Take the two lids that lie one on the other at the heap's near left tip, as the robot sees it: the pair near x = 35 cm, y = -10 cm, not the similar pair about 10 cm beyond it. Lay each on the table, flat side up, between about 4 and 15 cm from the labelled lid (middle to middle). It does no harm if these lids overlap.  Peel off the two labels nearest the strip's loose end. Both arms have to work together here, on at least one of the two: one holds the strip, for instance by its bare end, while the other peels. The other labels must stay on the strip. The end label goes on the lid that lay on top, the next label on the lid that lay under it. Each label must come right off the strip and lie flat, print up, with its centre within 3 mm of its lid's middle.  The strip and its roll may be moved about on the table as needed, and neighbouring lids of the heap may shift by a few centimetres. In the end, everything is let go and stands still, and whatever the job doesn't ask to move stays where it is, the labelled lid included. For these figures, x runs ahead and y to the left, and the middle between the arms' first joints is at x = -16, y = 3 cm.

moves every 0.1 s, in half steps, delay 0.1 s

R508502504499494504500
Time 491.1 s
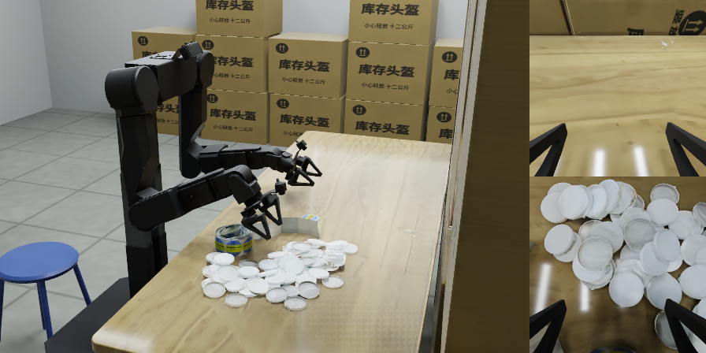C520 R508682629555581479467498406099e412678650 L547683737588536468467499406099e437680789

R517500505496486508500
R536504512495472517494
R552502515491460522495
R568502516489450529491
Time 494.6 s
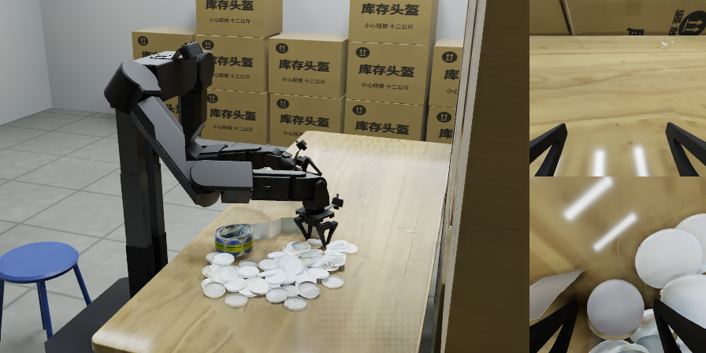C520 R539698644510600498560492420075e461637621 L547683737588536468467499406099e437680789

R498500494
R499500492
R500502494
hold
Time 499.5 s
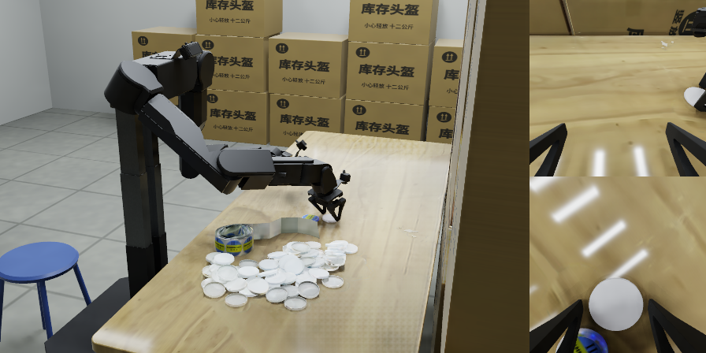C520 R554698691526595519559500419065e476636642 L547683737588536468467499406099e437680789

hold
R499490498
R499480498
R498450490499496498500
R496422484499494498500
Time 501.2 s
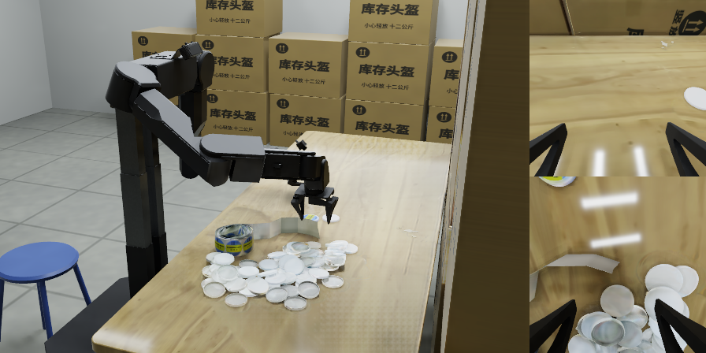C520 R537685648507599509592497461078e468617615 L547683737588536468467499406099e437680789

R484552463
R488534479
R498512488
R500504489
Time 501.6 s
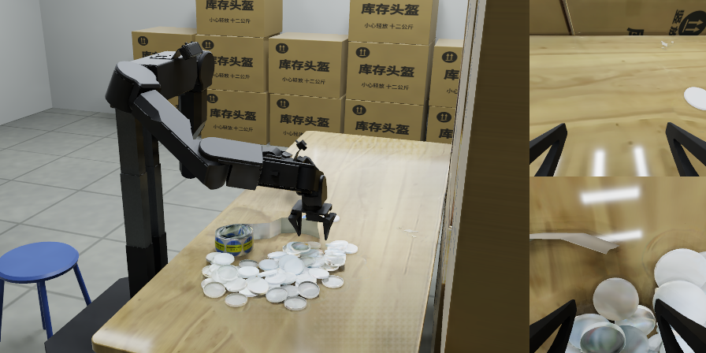C520 R535693643506600507592498461078e467619615 L547683737588536468467499406099e437680789

R498502490
R498500490
R499500492
R499500492
R500500494
R501498496
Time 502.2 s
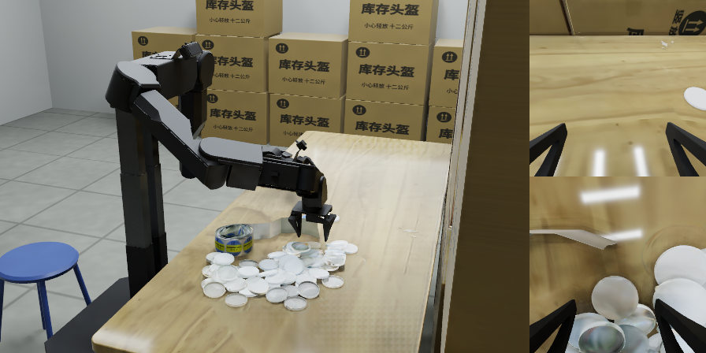C520 R535694642505600507592498461078e467619615 L547683737588536468467499406099e437680789

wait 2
R499504498
R497506497
R494514496
R493520494
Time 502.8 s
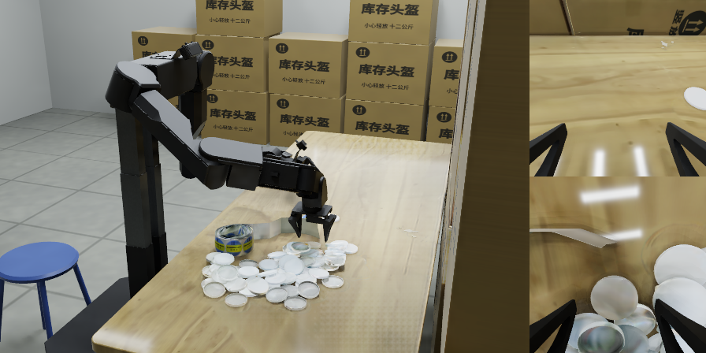C520 R535694642506600507592497461078e467619615 L547683737588536468467499406099e437680789

R492526495
R493528494
R496522499
R497516499
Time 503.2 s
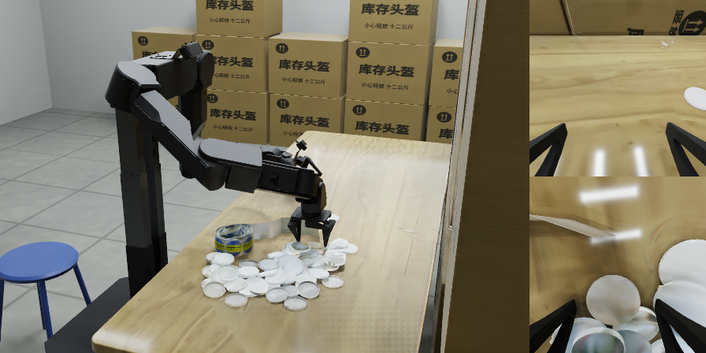C520 R535698640506600507592497460078e467620616 L547683737588536468467499406099e437680789

R497510503
R497508503
R498506505
R498506505
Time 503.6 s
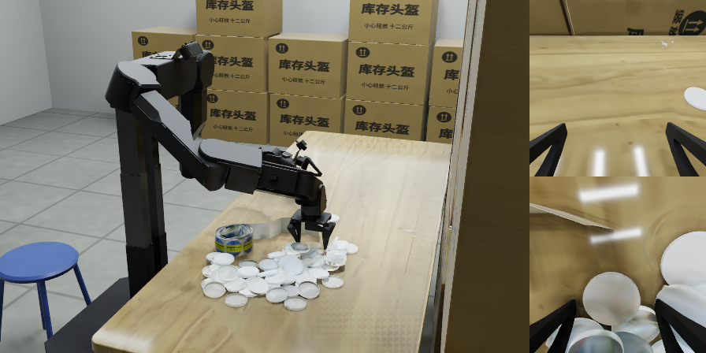C520 R535699639506600506591497459078e467620616 L547683737588536468467499406099e437680789

R498506505
R498506507
R498504505
R497502503
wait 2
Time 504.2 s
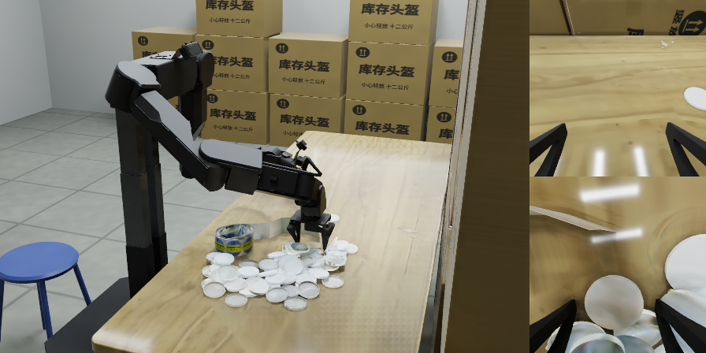C520 R534699639505600507591498460078e467621616 L547683737588536468467499406099e437680789

hold
R501494502
R500490500
R501478502
R503468503
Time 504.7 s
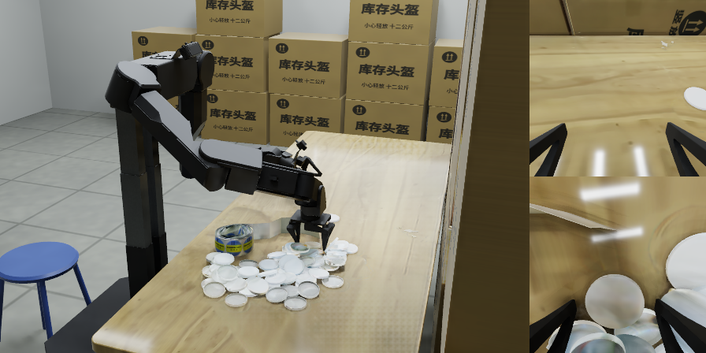C520 R534699639504600506592498460078e467621616 L547683737588536468467499406099e437680789

R506468504
R505472496
R508476493
R511478496
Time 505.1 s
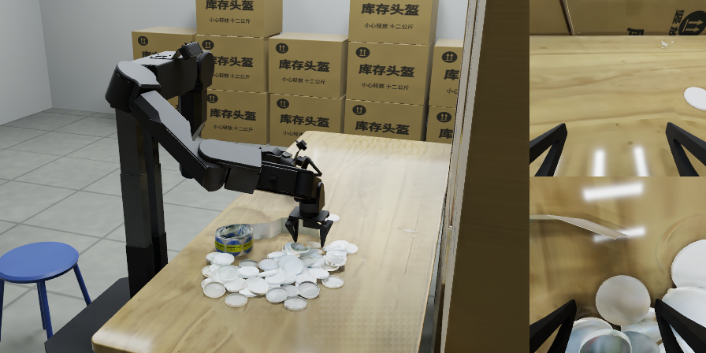C520 R533697641503600506592500461078e467620615 L547683737588536468467499406099e437680789

R510482498
R508482499
R509482501
R508482499
R509486497
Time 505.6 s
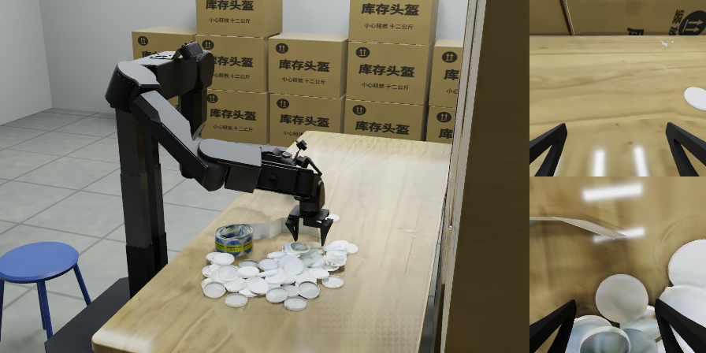C520 R533696641504600507592499461078e467620615 L547683737588536468467499406099e437680789

R505492496
hold
hold
hold
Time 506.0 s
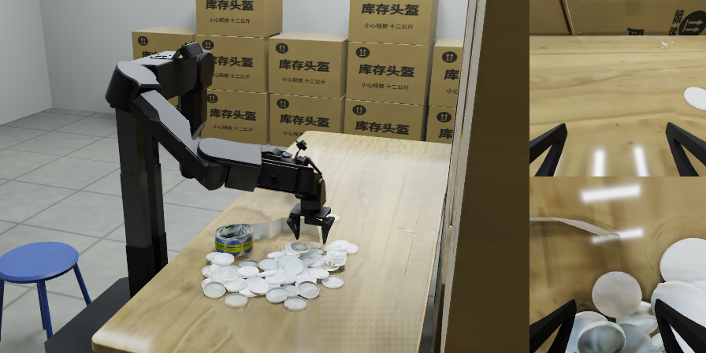C520 R534695640505600507592498461078e467619615 L547683737588536468467499406099e437680789

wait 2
R500504500
R501506502
R501512504
R499520504
R500524500
R499526498
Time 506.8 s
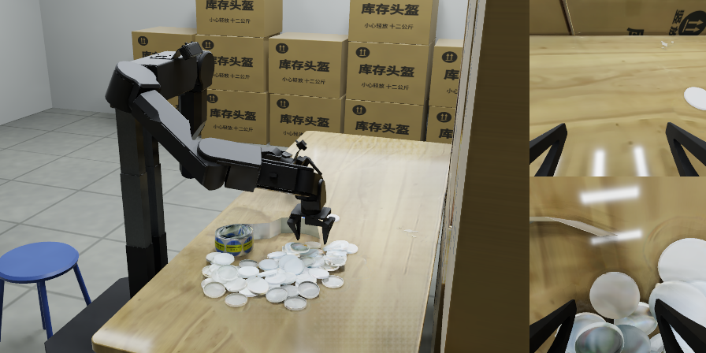C520 R535695640506600507592497460078e467619615 L547683737588536468467499406099e437680789

R497524499
R496522506
R496520506
R493518505
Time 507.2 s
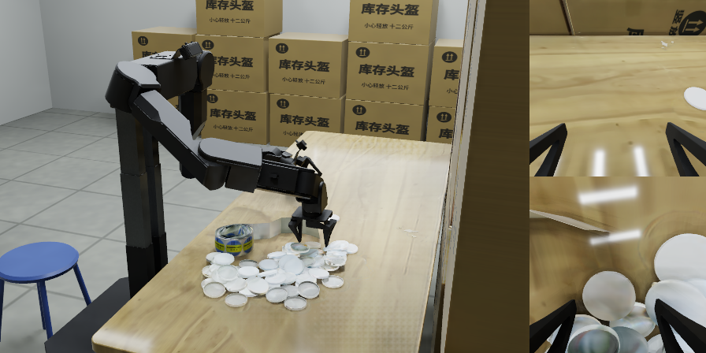C520 R535697639507599507591497459078e467619615 L547683737588536468467499406099e437680789

R493516505
R493516505
R493516505
R493516505
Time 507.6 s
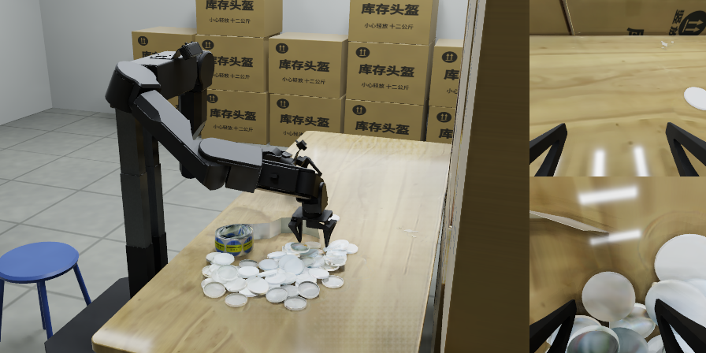C520 R536697639507599507591497459078e467620615 L547683737588536468467499406099e437680789

R493514505
R494510502
R494508502
R494508502
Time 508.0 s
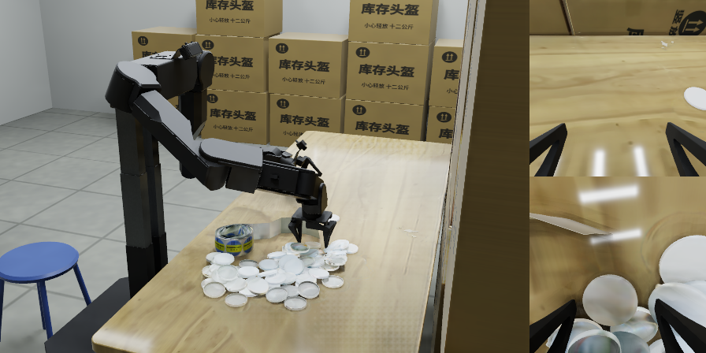C520 R535698639506600507591497460078e467620616 L547683737588536468467499406099e437680789

R496506501
R496506501
R496506501
R496506501
R496506501
R496506501
R496502501
R496498501
R498488501
R500478500
R504474499
R510472503
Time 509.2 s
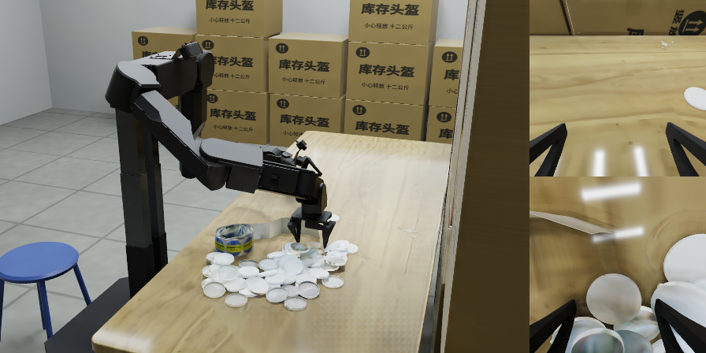C520 R534698640504600506591499460078e468620616 L547683737588536468467499406099e437680789

R508476504
R510478503
R510480503
R509480501
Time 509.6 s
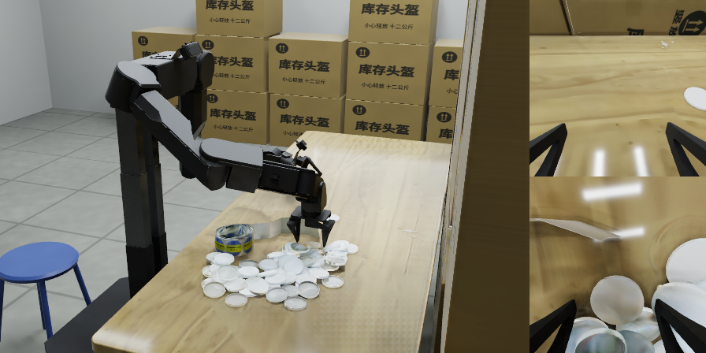C520 R534697641503600506592499460078e468620616 L547683737588536468467499406099e437680789

R509480501
R509480501
R509482497
R507488495
R503494497
